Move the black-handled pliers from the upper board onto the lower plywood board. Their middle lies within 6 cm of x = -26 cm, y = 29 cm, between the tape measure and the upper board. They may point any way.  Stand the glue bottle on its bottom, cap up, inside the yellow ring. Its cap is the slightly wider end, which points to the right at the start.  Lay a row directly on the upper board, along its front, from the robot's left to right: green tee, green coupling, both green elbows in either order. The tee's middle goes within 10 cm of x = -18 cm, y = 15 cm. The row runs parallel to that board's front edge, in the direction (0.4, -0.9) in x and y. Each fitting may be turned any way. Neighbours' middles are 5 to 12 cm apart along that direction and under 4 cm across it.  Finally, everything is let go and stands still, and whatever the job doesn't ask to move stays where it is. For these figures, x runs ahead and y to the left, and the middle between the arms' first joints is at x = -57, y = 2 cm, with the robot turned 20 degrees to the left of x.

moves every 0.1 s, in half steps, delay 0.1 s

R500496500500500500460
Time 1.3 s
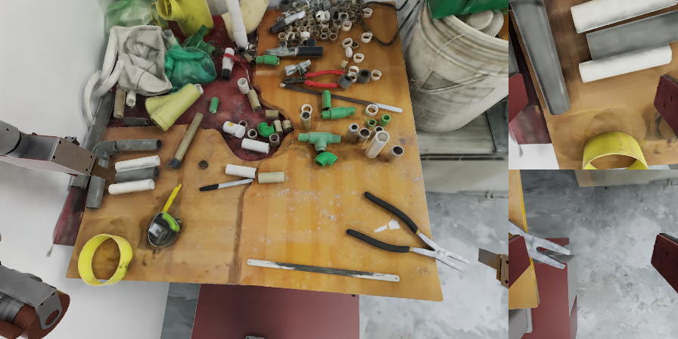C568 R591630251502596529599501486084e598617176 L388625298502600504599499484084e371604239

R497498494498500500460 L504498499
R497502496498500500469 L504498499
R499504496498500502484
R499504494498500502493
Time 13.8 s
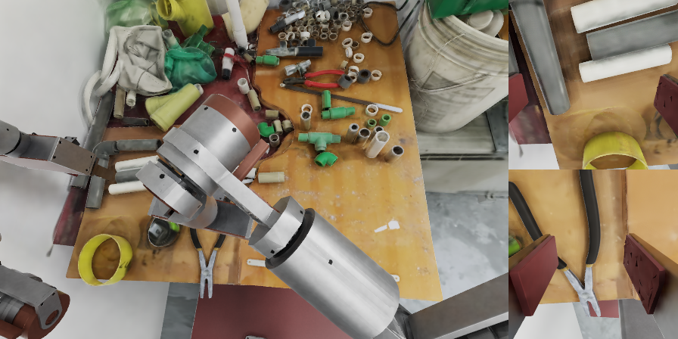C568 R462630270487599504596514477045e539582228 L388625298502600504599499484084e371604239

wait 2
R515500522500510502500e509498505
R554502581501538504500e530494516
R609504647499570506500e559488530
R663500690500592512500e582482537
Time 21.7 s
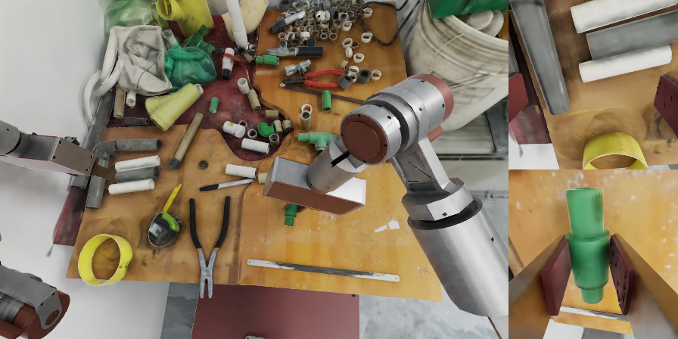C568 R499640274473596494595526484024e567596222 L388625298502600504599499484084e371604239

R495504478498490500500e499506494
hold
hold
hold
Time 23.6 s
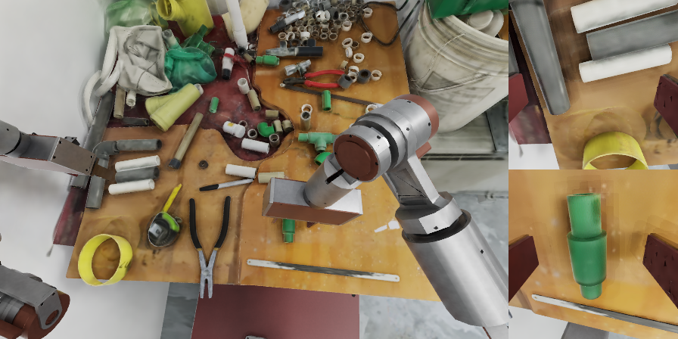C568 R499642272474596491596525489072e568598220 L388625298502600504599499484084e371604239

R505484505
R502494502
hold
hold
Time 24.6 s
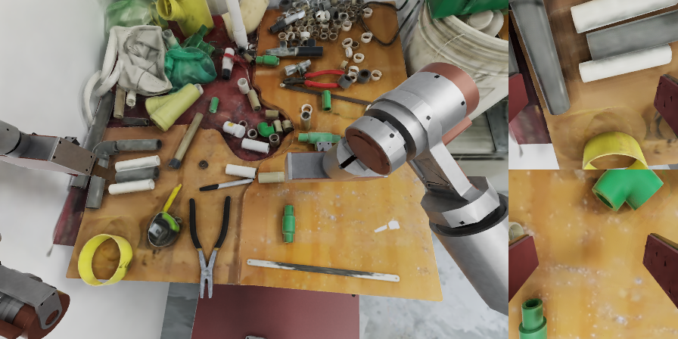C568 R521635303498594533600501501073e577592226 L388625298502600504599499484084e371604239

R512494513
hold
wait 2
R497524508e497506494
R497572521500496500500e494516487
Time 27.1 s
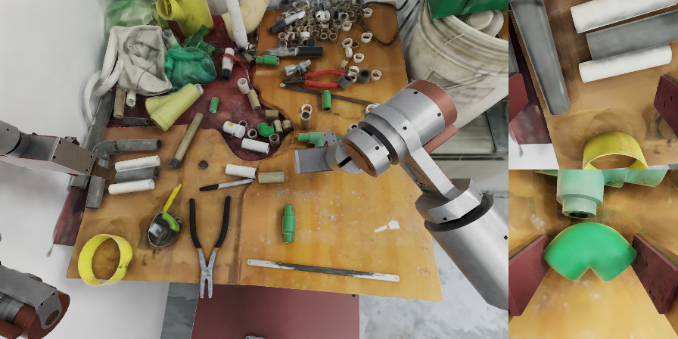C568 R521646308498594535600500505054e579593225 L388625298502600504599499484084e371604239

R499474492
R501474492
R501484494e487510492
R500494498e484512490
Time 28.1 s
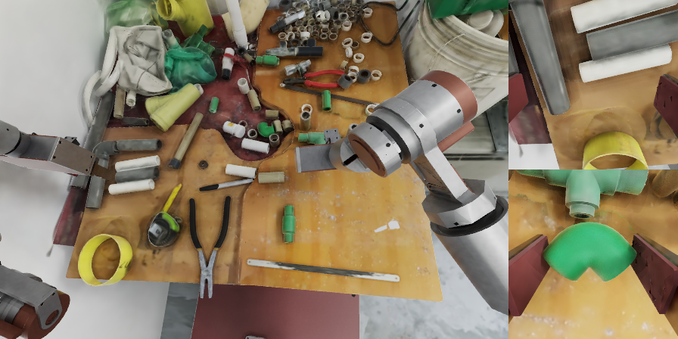C568 R521640306498594535600500505054e579595223 L388625298502600504599499484084e371604239

R519502435500504502500e536528467
R530506409500506502500e548536453
R535506390498506500500e553538444
R536504382500504498500e552536440
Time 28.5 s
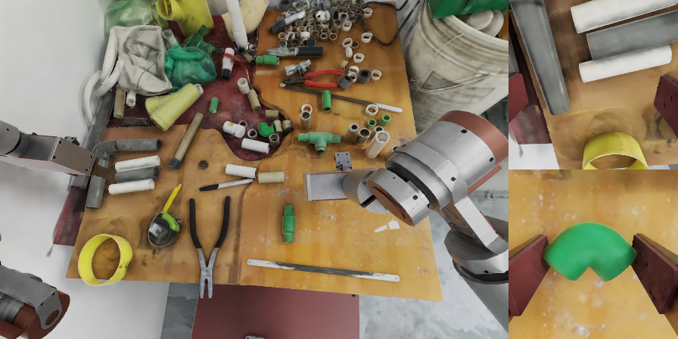C568 R527641287499594535600501501054e587601215 L388625298502600504599499484084e371604239

R535504388500504498500e551530443
R532506409e540522452
R518502443500502500500e526514468
R509502479e511504488
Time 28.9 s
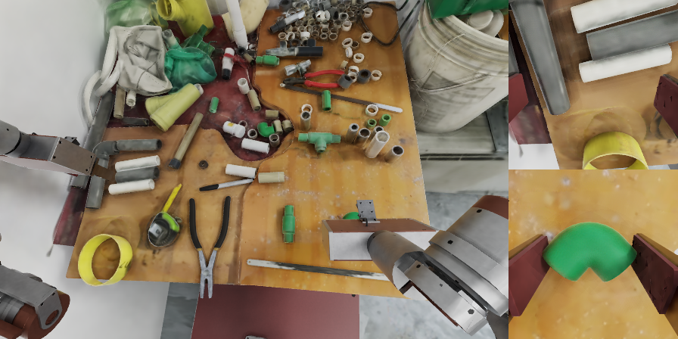C568 R533642268500594535600500498054e595606206 L388625298502600504599499484084e371604239

R503500495
hold
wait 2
R500510500e501502496
R504528499e506508485
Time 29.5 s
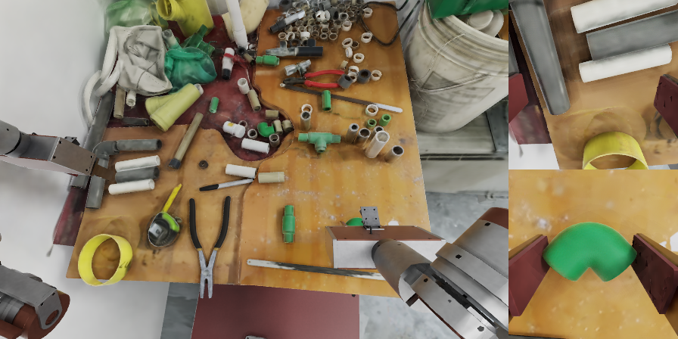C568 R533642267501594535600500498054e596607204 L388625298502600504599499484084e371604239

R504532497e507510481
R502518498e503504490
R500504500
hold
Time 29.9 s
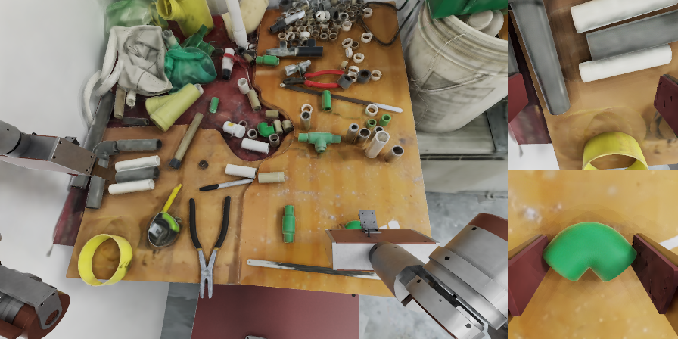C568 R533646267500594534600501498054e597608202 L388625298502600504599499484084e371604239

hold
hold
R500500498500500500514
R500498498500500500513
R502486498500500500505
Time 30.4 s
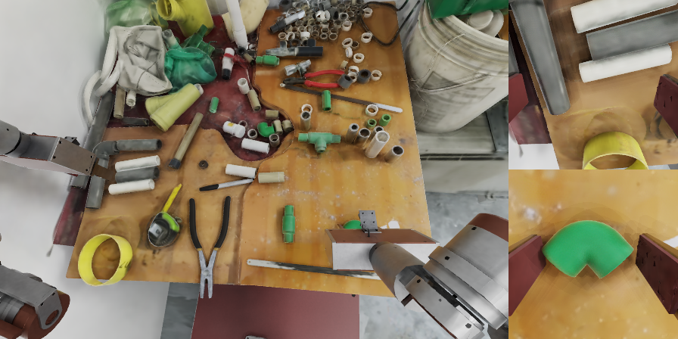C568 R533646267500594534600501498067e597608202 L388625298502600504599499484084e371604239

R501476494
R499474492
R499474494
R499472494
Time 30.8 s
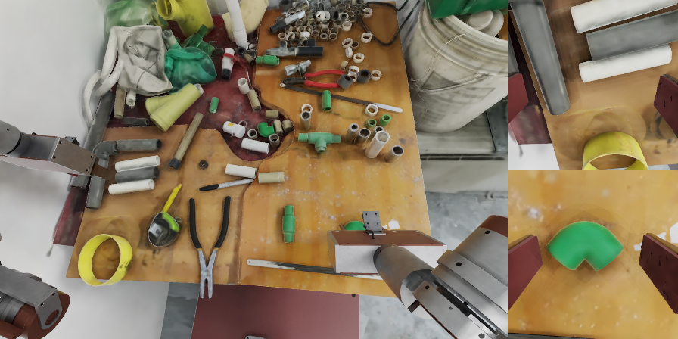C568 R534642266501594535600500498067e597607203 L388625298502600504599499484084e371604239

R499476494
R499488496
hold
hold
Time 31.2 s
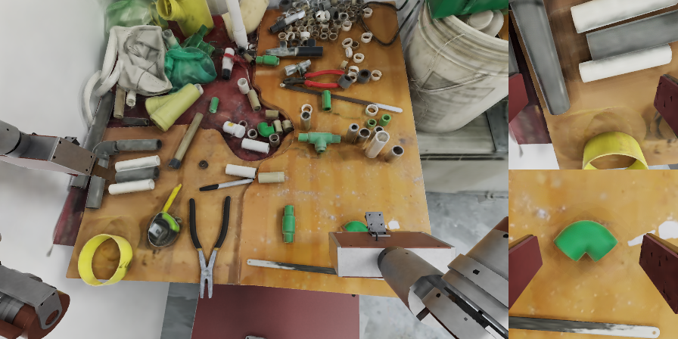C568 R534639265501594535600500498067e596606205 L388625298502600504599499484084e371604239

hold
R499498506500504502500e496498503
R498494527501514504500e489496510
R497490553501528510500e479492521
R496484573502540516500e472488528
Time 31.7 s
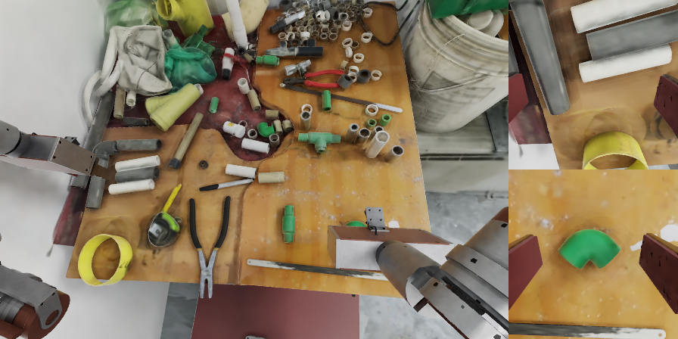C568 R534638270501594534599504487067e593605208 L388625298502600504599499484084e371604239

R494482590501550520500e460484536
R492480600499558524500e451480541
R492482602495562525500e447474544
R491484598494566527500e444470546
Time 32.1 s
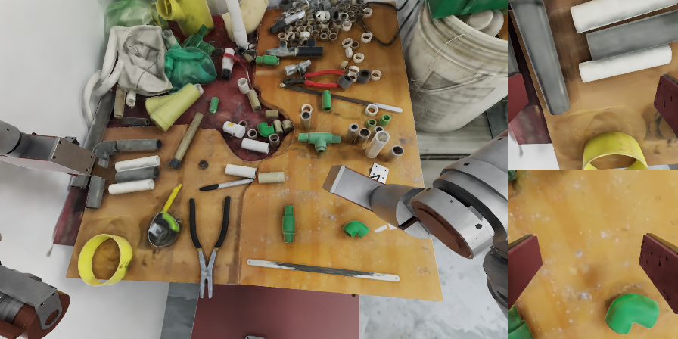C568 R533634291499594533582520446067e584601215 L388625298502600504599499484084e371604239

R488490592494568527500e441468542
R483494583492566527500e439464541
R477500570487564526500e439460541
R473506556485560522500e440460536
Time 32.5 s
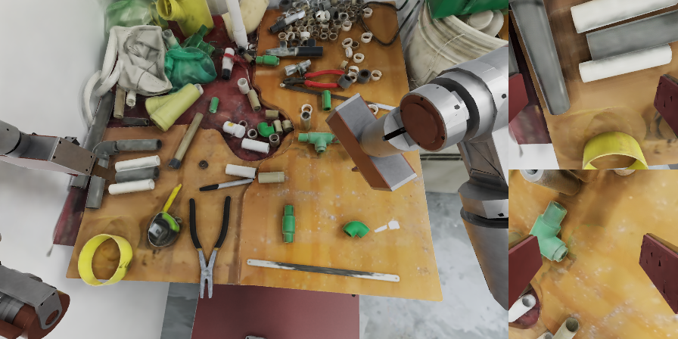C568 R530633309495596527537527411067e572594224 L388625298502600504599499484084e371604239

R469512543485554520500e446462532
R468516529484546518500e451464525
R466514519486538514500e456468520
R469512510489532510500e466474515
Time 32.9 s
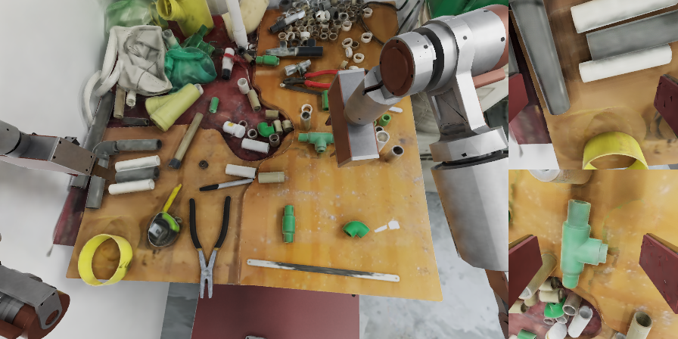C568 R524636316491598519499519402067e562586230 L388625298502600504599499484084e371604239

R476508505491522505500e475480509
R486506502494512503500e485488506
R494500501e496498501
hold
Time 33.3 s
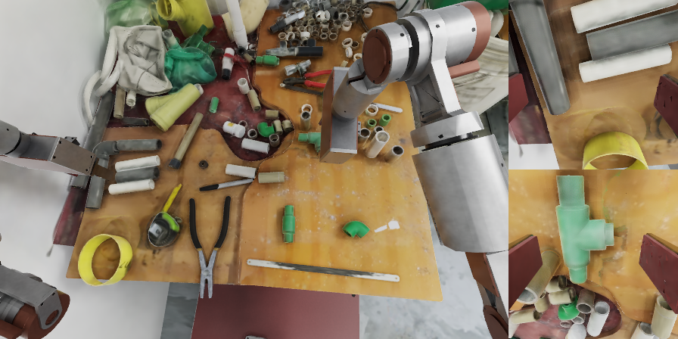C568 R520637317490598516487514402067e557583232 L388625298502600504599499484084e371604239

hold
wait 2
R497518505e496498501
R490550514e490496501
R488554516e488494502
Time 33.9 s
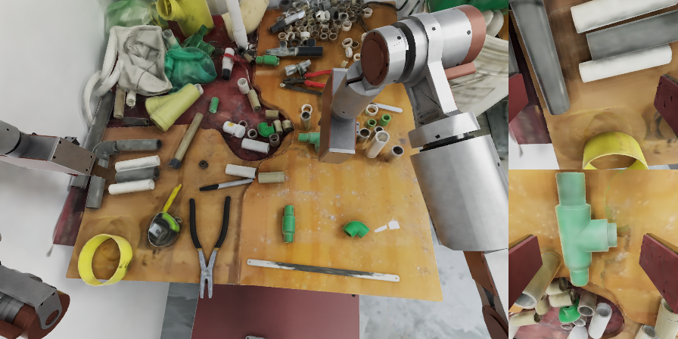C568 R519642318490598516486514402067e557583232 L388625298502600504599499484084e371604239

R495526507e492496501
hold
hold
hold
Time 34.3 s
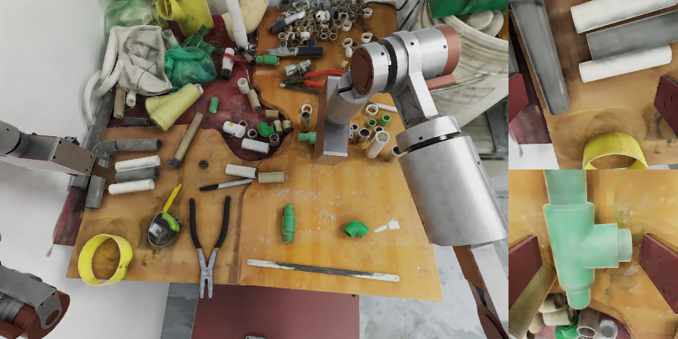C568 R519646319490598516486514402067e556582232 L388625298502600504599499484084e371604239

hold
R500500500500500500494
R500500500500500500494
R500500500500500500488
R500500500500500500488
R500500500500500500488
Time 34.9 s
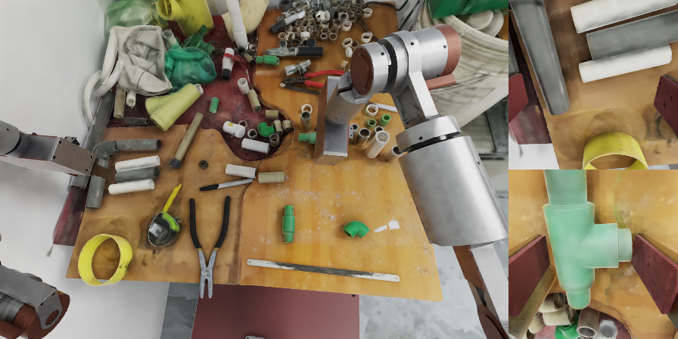C568 R519646319490598516486514402053e556582232 L388625298502600504599499484084e371604239

R500498500500500500488
R500500500500500500488
R500500500500500500494
R500500500500500500494
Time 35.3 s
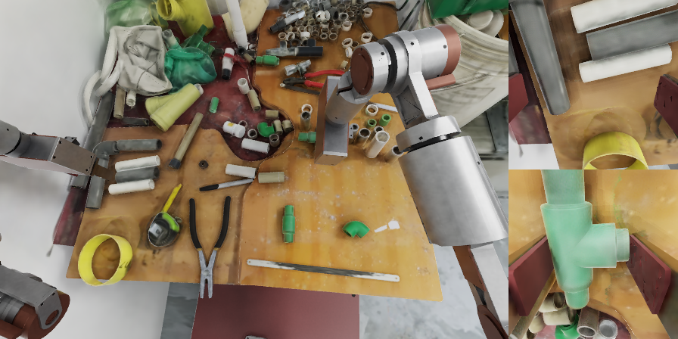C568 R519646319490598516486514402048e556582232 L388625298502600504599499484084e371604239

R498488498500500500494
R495476495500500500504
R495474493
R495474493
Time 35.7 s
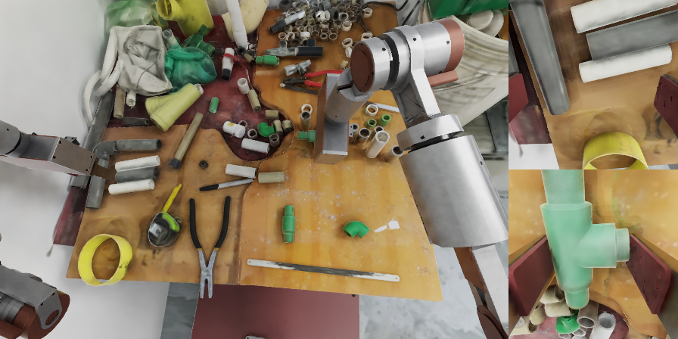C568 R518642319490598516487515402048e556582232 L388625298502600504599499484084e371604239

R497484496
R497484496
R495476495
R495474495
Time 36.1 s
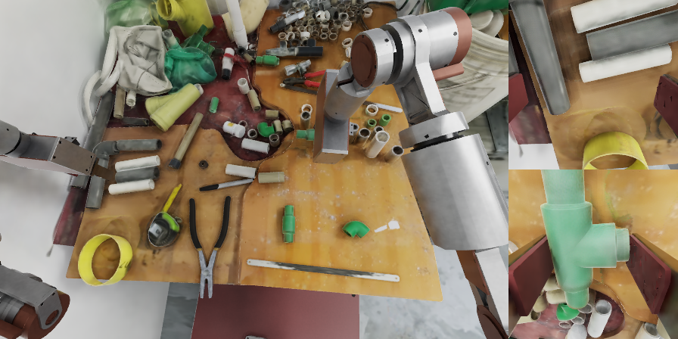C568 R517637317490598516487515402048e555582232 L388625298502600504599499484084e371604239

R495474495
R497484496
R500494500
hold
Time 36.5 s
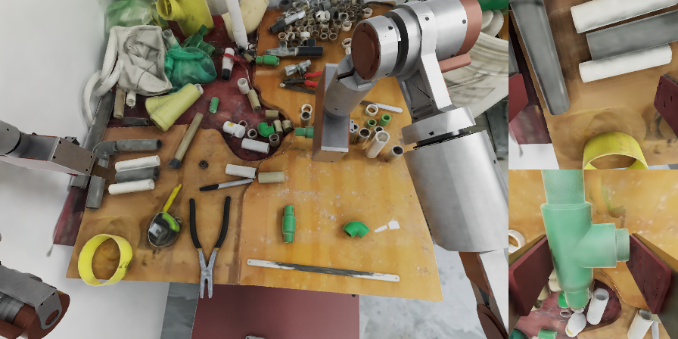C568 R516634317490598516487515402048e555581232 L388625298502600504599499484084e371604239

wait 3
R492498497500494500500e500500500
R470494488502476500500e502502500
R446492473506456499500e506506499
R426492458506438499500e508508497
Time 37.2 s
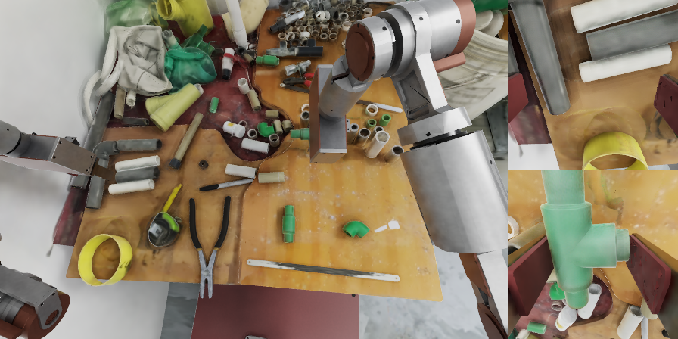C568 R510633314488598516504517402048e556582232 L388625298502600504599499484084e371604239

R415498437506424497500e508506499
R410508415504416497500e510508499
R415520395499410496500e512506500
R430526384497410496500e514506500
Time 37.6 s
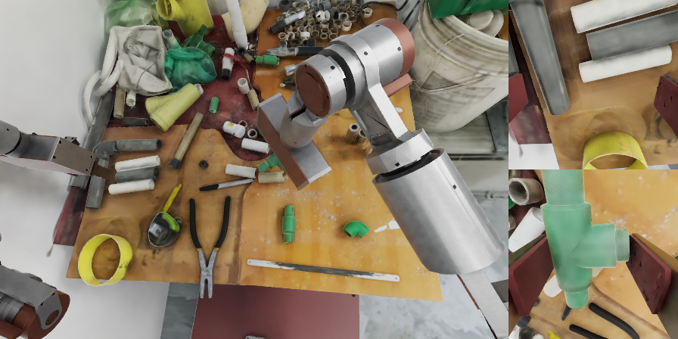C568 R491634296481598508563518425048e557583232 L388625298502600504599499484084e371604239

R446530382495418497500e514506500
R463530392494432497500e512504500
R480526414494448499500e510502501
R491514449496470499500e506502501
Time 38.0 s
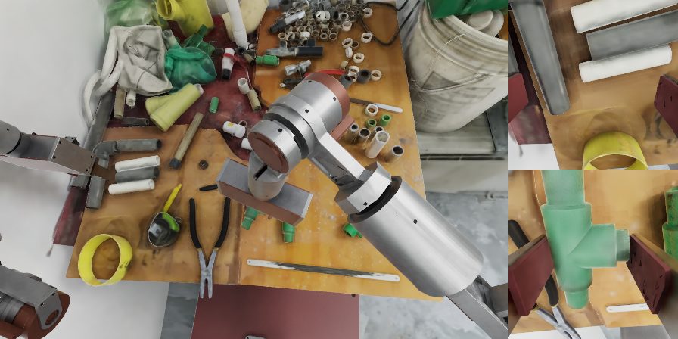C568 R481640273482598495593515467048e559584232 L388625298502600504599499484084e371604239

R500504482498490498500e502500502
R499502496
hold
hold
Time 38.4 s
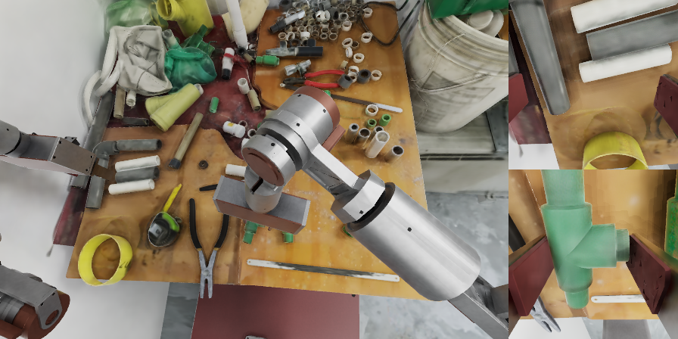C568 R481641271484598493595514471048e560584232 L388625298502600504599499484084e371604239

hold
R502508498e504504497
R501524494e505512491
R501526494e505514489
R502512498e503508494
R500502500
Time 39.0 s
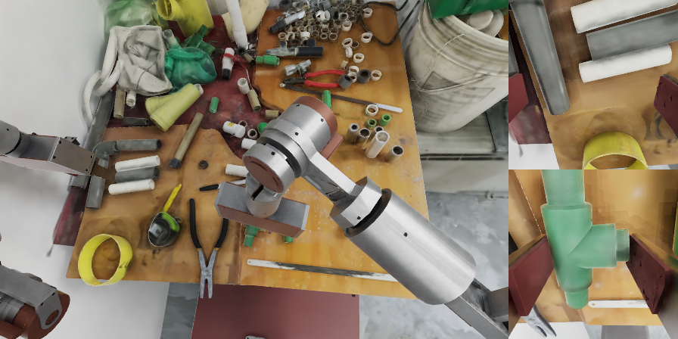C568 R481645269484598492595514472048e560585231 L388625298502600504599499484084e371604239

hold
hold
hold
R500500500500500500515
R500498500500500500515
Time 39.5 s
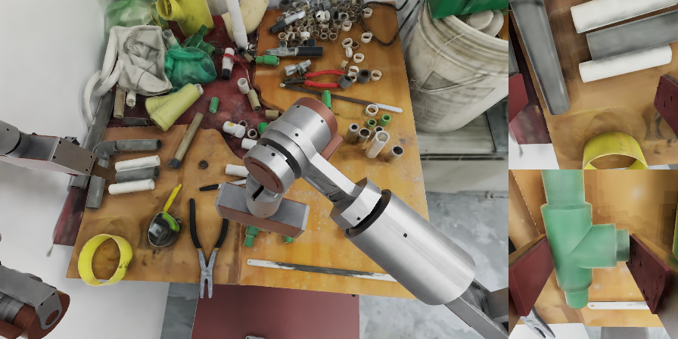C568 R481645269484598492595514472057e560586231 L388625298502600504599499484084e371604239

R502486500500500500506
R504476499e486514486
R504472497e482516484
R502474498
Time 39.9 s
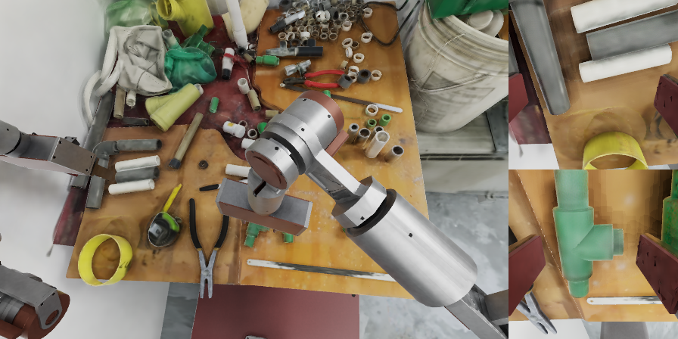C568 R482641270484598493595513472063e559586230 L388625298502600504599499484084e371604239

R502484498
R502482500
R504476499
R504472499e491504495
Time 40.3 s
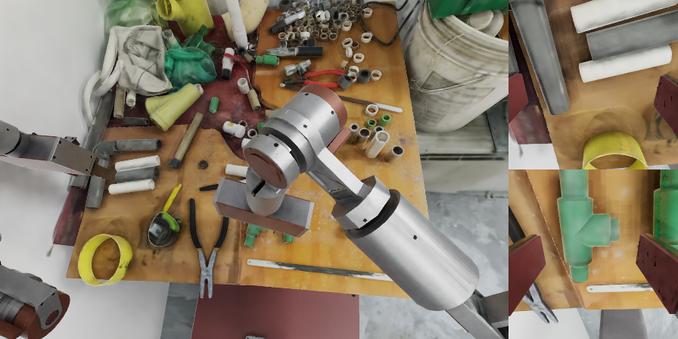C568 R483637269484598493595514472063e558587230 L388625298502600504599499484084e371604239

R502472498e487504494
R502484498
R500494500
hold
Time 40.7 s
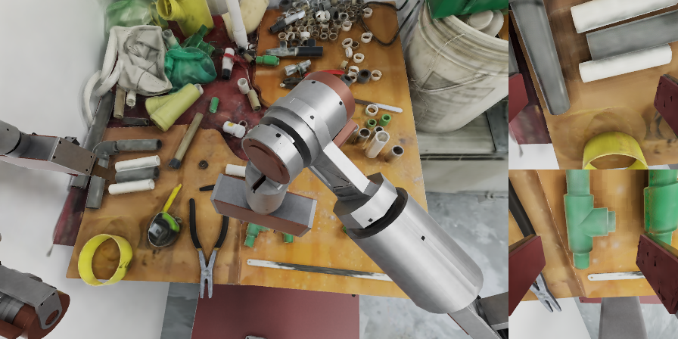C568 R483633269484598493595514472063e558587230 L388625298502600504599499484084e371604239

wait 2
R514500500e512506496
R549502503497500505500e539518493
R596504505495500507500e574530484
R642506503495502507500e605540469
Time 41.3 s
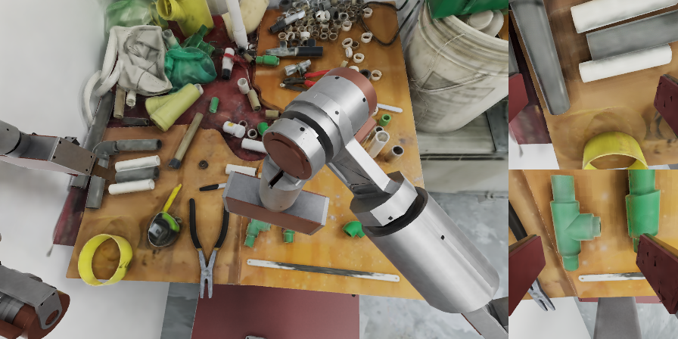C568 R493633270481598491595516472063e567590227 L388625298502600504599499484084e371604239

R681508497495504507500e629544454
R708508486497504505500e643542438
R724504469500504502500e647534423
R724498455504504497500e644524414
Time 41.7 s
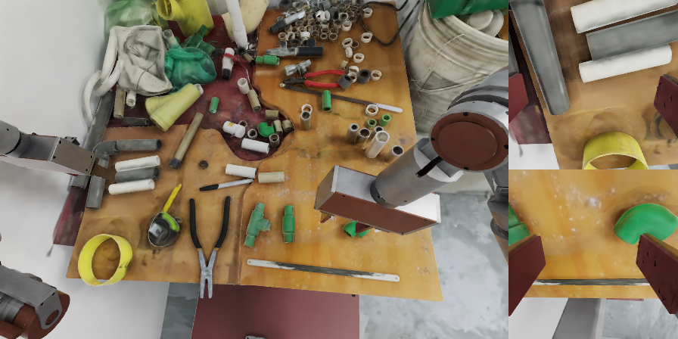C568 R535633267477597490594519471063e593597216 L388625298502600504599499484084e371604239

R709494447503502494500e629512414
R678490443503500490500e608502423
R635490451503502490500e580496437
R581492469501502494500e547496459
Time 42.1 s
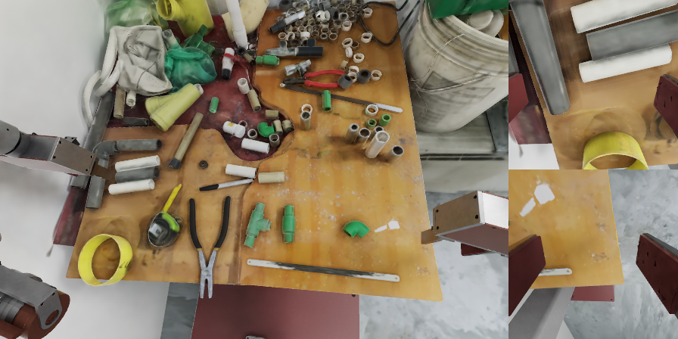C568 R573631255483598493595514471063e615600201 L388625298502600504599499484084e371604239

R531496488e518498483
R506500497
hold
hold
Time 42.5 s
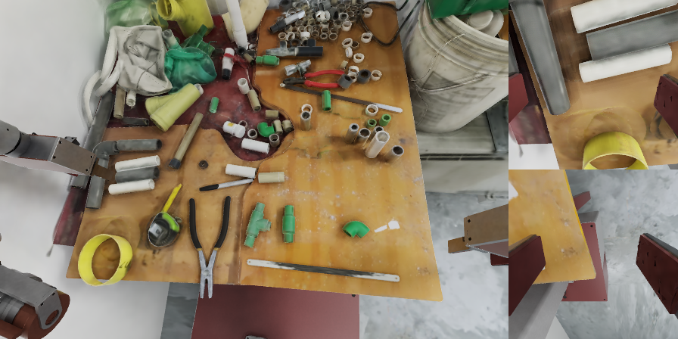C568 R577631254484598493595513471063e619599198 L388625298502600504599499484084e371604239

hold
L500498500500500500460
L500494500500500500460
L500496500500500500479
L500498500500500500495
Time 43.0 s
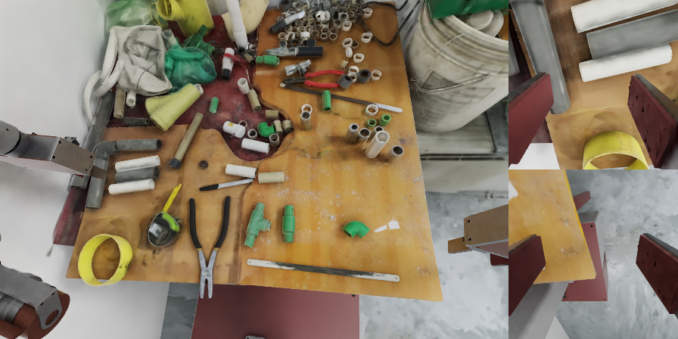C568 R577631254484598493595513471063e619599198 L388624298502600503599499484047e371604239

hold
hold
hold
L506502503500504500500e502498502
L522504515500512498500e507496507
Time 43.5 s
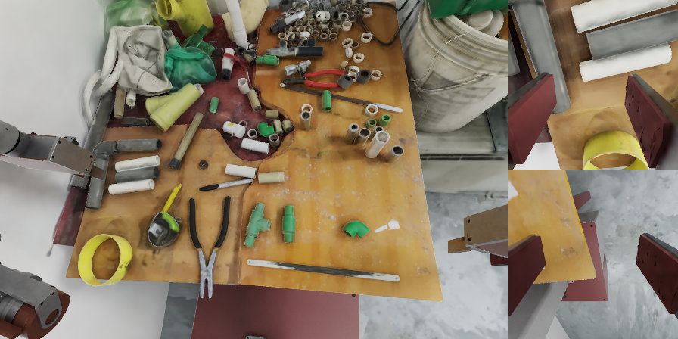C568 R577631254484598493595513471063e619599198 L388624298502600503599499483045e372603240

L545508530501522494500e514490514
L566512539503532492500e519486520
L585514547503540490500e524480525
L602516553502546488500e531472532
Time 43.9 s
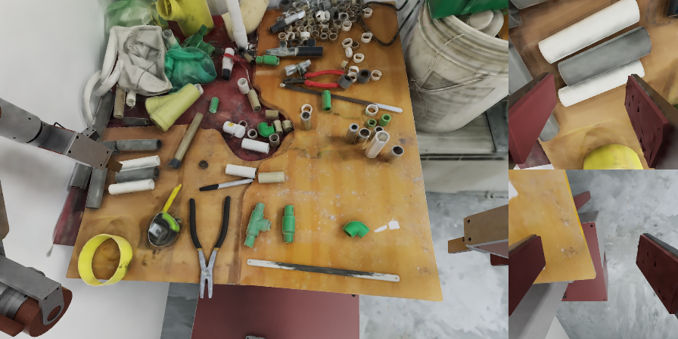C568 R577631254484598493595513471063e619599198 L401627306508600503591494460045e375600244

L614518553504552485500e535468536
L626518551506554485500e537464535
L632516551508556485500e539460537
L635518544508556483500e541456537
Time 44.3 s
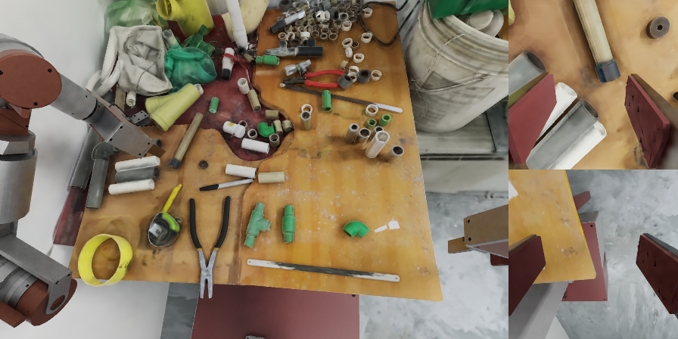C568 R577631254484598493595513471063e619599198 L428632318520598501565487425045e383593251

L632516538510554483500e541454535
L628516533512552484500e541452533
L619512528512548484500e541450531
L606512524512542486500e540450527
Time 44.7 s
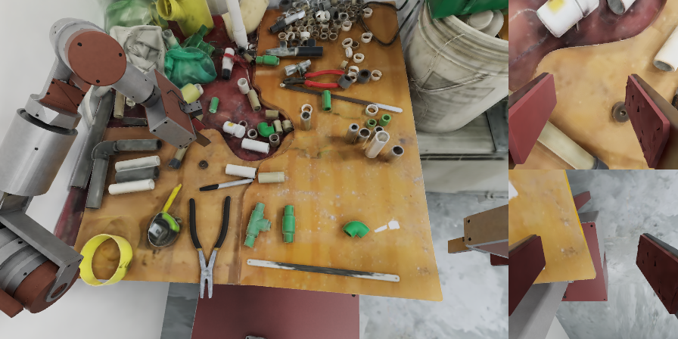C568 R577631254484598493595513471063e619599198 L456636325532595497528488405045e392583258

L592510524514538488500e537452523
L578512522513532490500e533456520
L565506519513526490500e531458518
L551506517513522492500e524466513
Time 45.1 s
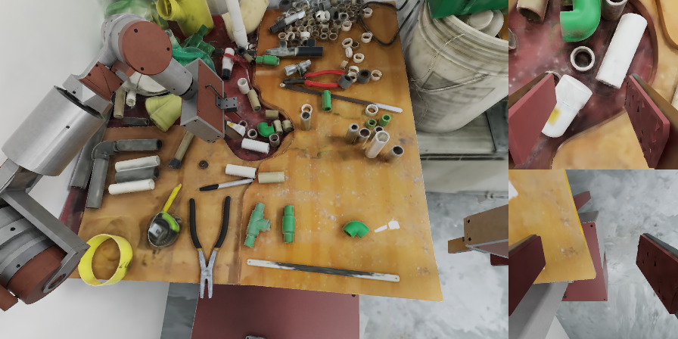C568 R577631254484598493595513471063e619599198 L473638330540592498502497400045e399574263

L538504515512518496500e522470511
L526504513508512497500e517476508
L515500508504506497500e509486505
L505500503e502496502
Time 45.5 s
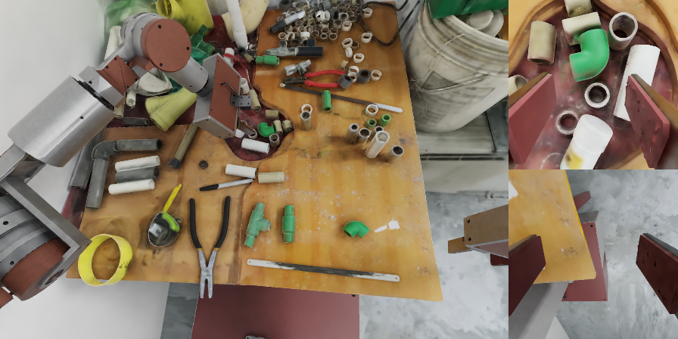C568 R577631254484598493595513471063e619599198 L479639332542591499492503400045e402569264

hold
hold
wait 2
L508510501502502500500e506502497
L522528501506504501500e517500494
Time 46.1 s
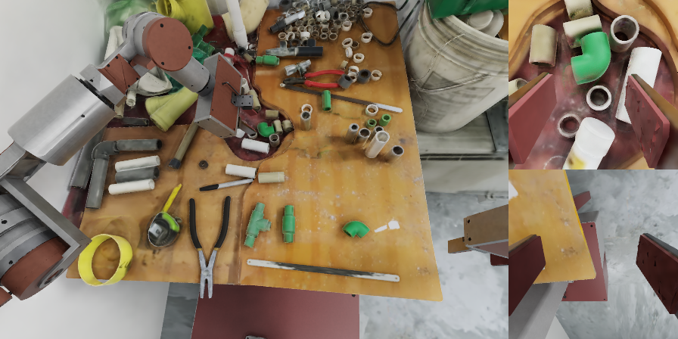C568 R577631254484598493595513471063e619599198 L480640332542591499491504401045e404568264

L522532501506504501500e519500493
L510516499e508502497
hold
hold
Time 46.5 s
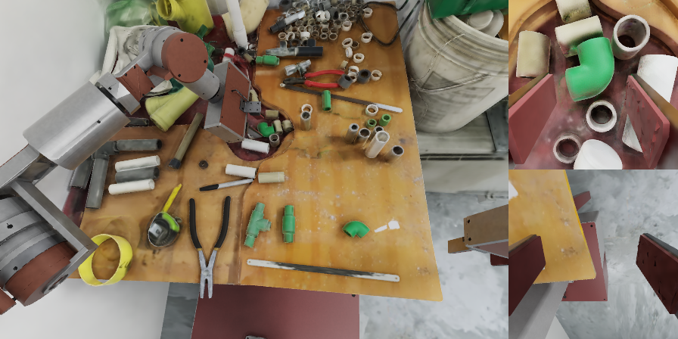C568 R577631254484598493595513471063e619599198 L483644332541591501489506401045e406568264

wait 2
L502504500
L504508501
L504508501
L504506499
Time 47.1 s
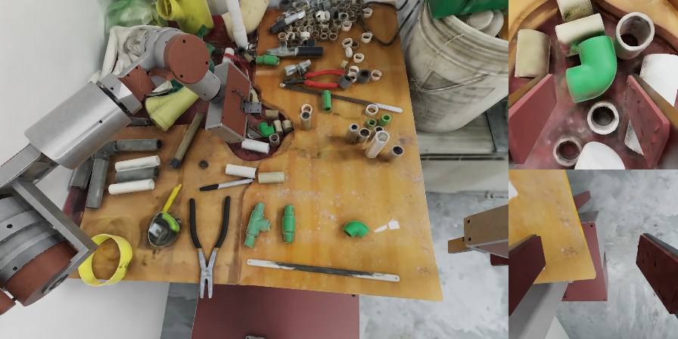C568 R577631254484598493595513471063e619599198 L483646333541591501489506401045e407567264

L502506500e493494507
L504506499e491490509
L504504499
L502504502
